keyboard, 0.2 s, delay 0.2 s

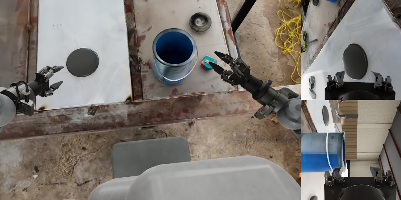R 214 639 339, -78 0 63, 0 -100 0, 71. L -347 758 331, 32 67 66, -29 74 -61, 68. Camera 848, 0 96 29, 100 0 0

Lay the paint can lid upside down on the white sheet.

L> a1 r1 z7
